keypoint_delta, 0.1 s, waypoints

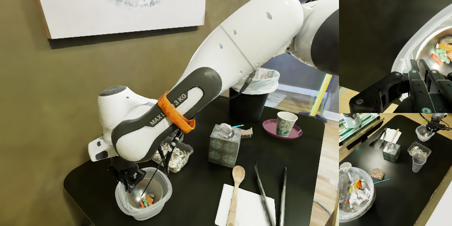R -149 497 422, -1 100 0, 95 1 -31, 9. Camera 562, -1 46 89, 100 3 0

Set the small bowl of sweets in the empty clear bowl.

R502499499499500502507499499
